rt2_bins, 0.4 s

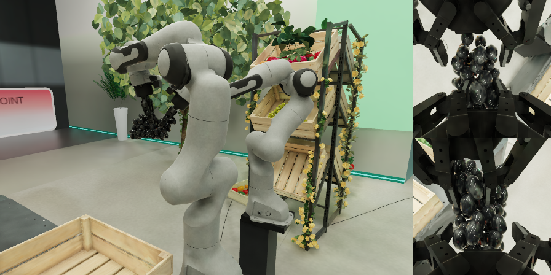R 392 -7 451, 53 37 -76, 57 -82 0, 85. L 419 30 474, -17 -12 -98, -57 82 0, 33. Camera -402 831 625, 54 -82 -20, -84 -55 0

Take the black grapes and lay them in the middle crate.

0 129 128 128 127 128 128 132 128 128 128 128 128 128 255
